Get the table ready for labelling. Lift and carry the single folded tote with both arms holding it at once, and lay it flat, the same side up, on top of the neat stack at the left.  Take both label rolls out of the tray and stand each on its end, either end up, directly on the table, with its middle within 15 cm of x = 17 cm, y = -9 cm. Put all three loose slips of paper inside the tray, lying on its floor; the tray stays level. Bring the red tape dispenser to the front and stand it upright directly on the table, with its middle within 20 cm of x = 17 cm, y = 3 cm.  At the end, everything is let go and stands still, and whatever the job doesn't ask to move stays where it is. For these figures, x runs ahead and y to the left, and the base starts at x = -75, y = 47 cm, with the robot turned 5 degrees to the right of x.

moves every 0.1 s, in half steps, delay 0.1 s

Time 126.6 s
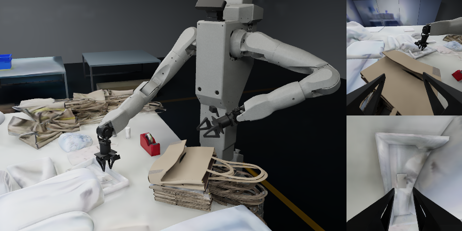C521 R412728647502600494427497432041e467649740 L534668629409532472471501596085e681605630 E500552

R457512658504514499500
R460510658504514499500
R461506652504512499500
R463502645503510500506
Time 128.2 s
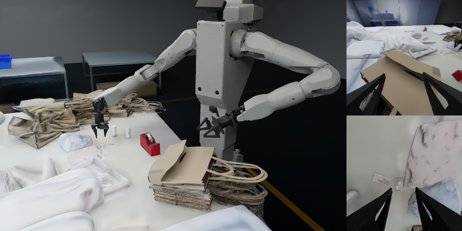C521 R383726753501600496410499457053e463641818 L534668629409532472471501596085e681605630 E500552

R499562547
R506560513
R508542494
R499516493
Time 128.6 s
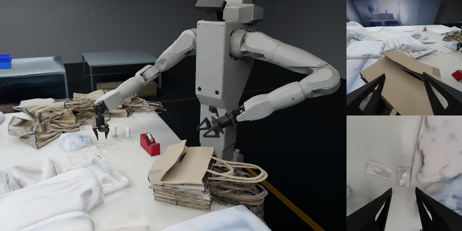C521 R383737761503600498409502458053e465642819 L534668629409532473472501596085e681605630 E500552

R495502497
R496498501
R497498503
R497498503
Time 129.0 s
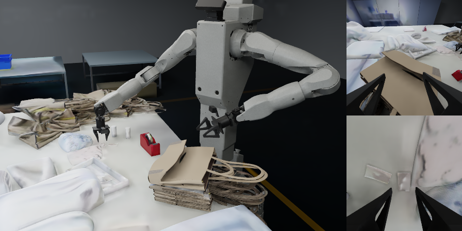C521 R383738760503600497409501458053e465643818 L534668629409532473472501596085e681605630 E500552

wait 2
R494512512501500502493
R492528522501500502493
R495536519
R502538506
R509532492
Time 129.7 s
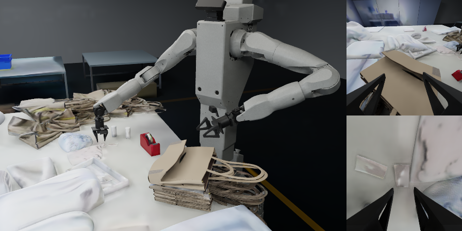C521 R380741764501600498409500459046e465644817 L534668629409532473472501596085e681605630 E500552

R510524490
R505514493
R503510497
R503508495
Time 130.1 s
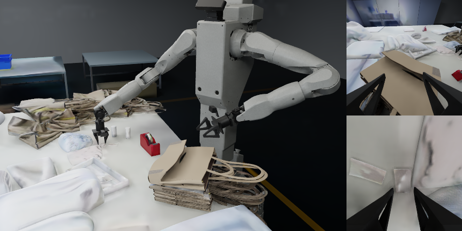C521 R381745763501600498409500459046e465645815 L534668629409532473472501596085e681605630 E500552

R506508495
R506506495499500498482
R505506496499500498482
R506506495499500498491
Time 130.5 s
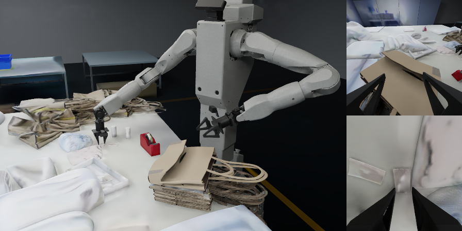C521 R381745763501600498409500458031e465645814 L534668629409532473472501596085e681605630 E500552

R507506497
R506506498
R506506498
R505504496
R504504499
R503504497
R503504497
hold
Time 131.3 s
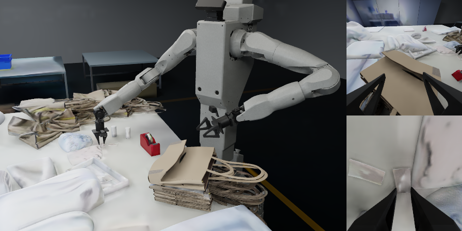C521 R381745763501600497409500458031e465645814 L534668629409532473472501596085e681605630 E500552

hold
hold
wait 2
R500488500
R498476501
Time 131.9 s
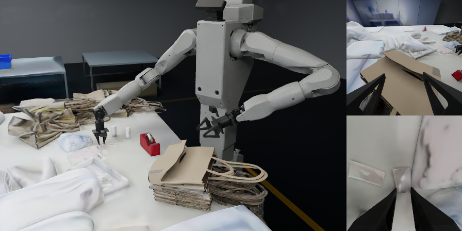C521 R381745762502600497409500459031e465645815 L534668629409532473472501596085e681605630 E500552

R497448503
R490424510
R484416490503498503500
R488428469503496503500
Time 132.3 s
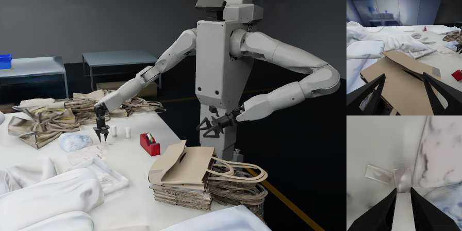C521 R383735761503600497409502458031e465643818 L534668629409532473472501596085e681605629 E500552

R498456424501492504500
R508476393500488503500
R512488372498488501500
R510488360497488503500
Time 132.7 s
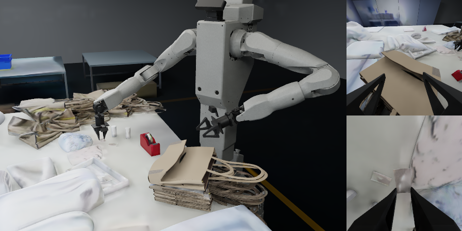C521 R385731748503600498412502453031e463643815 L533668630409532473472501596085e681605629 E500552

R505486361497490503500
R504484365498490501500
R503486368498490501500
R505486364497490503500
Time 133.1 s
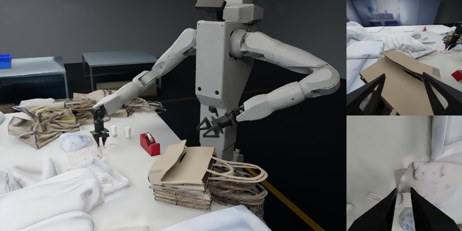C521 R389730721503600498416501445031e461648798 L533668630409532473472501596085e681605629 E500552

R506486366497490503500
R508488367498490501500
R509488366498490501500
R508488364498488501500
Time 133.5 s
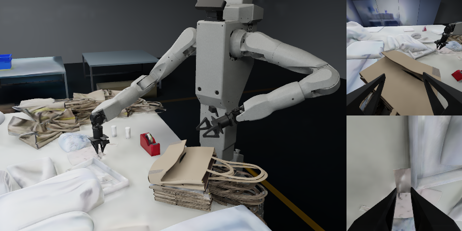C521 R393730693502600498421500439031e460650775 L533668630409532473472501596085e681605629 E500552

R507492376498490501500
R505496390498492501500
R501510422498494501500
R498522447
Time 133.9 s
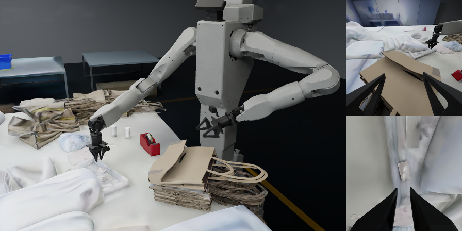C521 R396730671502600496425499433028e461649756 L533668629409532473472501596085e681605629 E500552

R494536479
R500500500500500500500
R500500500
R490498500
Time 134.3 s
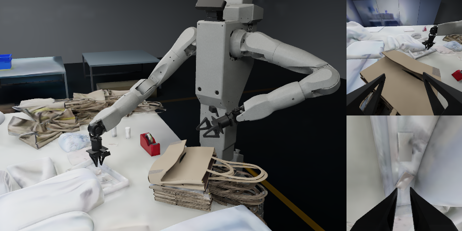C521 R398733666503600496427499432028e462648748 L534668629409532473472501596085e681605629 E500552

R485506510
R490496503
R491496502
R491496502
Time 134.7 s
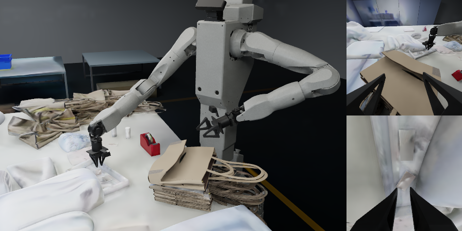C521 R397735667503600496426500433028e462648748 L534668629409532473472501596085e681605629 E500552

R493496503
R493496503
R494498505
R495500504500508500515
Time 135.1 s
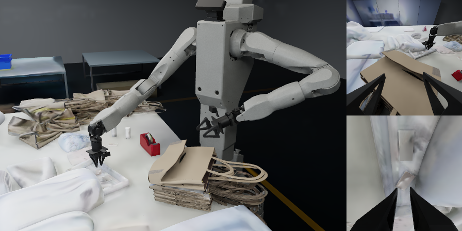C521 R397734667503600496426499433028e462648748 L534668629409532473472501596085e681605629 E500552

R495502504500514500515
R495504504500532500509
R495506507500544500500
R498508504502552499500
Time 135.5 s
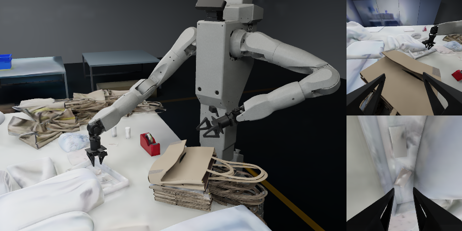C521 R393732667500600495414498449042e463648747 L534668629409532473472501596085e681605629 E500552

R502516506503554497500
R507520502500544497500
R508524501500534497500
R508530504500518497500
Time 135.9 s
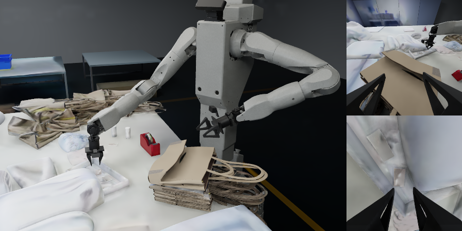C521 R392734667499600496403498477042e465649745 L534668629409532473472501596085e681605629 E500552

R508534504500508497500
R507524499
R506516498
R503510497
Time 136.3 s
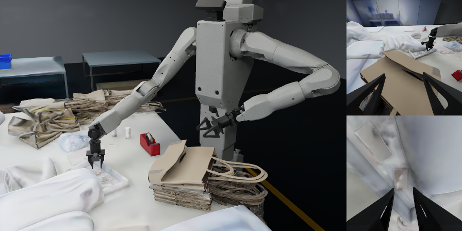C521 R394740669500600497402499480042e466650743 L534668629409532473472501596085e681605629 E500552

R502504496
hold
hold
hold
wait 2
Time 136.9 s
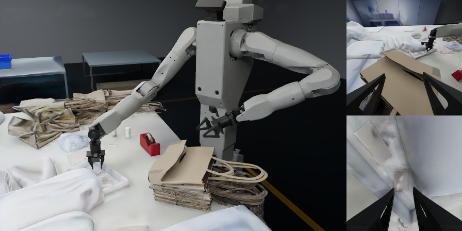C521 R394740668500600497402500481042e466649742 L534668629409532473472501596085e681605629 E500552

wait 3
R503502500
R506502498
R510504497500498497500
R513506494
R512510496
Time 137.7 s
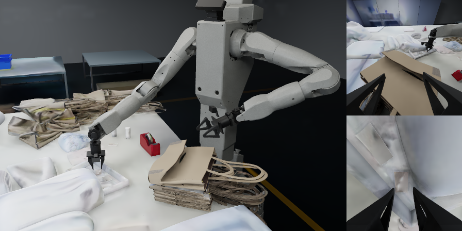C521 R394740668501600496402500481042e466649742 L534668629409532473472501596085e681605629 E500552

R509514498
R506510501
R503504500
hold
